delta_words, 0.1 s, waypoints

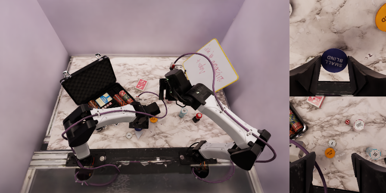R 130 652 406, -17 70 69, 99 12 11, 66. L -16 844 304, -4 95 32, 100 5 -3, 47. Camera 889, 2 86 51, 100 -2 0

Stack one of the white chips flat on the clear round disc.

R left 12 down 49 near 2 tipnear 10 cw 1 tipright 3 close 1 L left 32 up 45 away 27 tipaway 1 cw 1 tipright 3 close 10
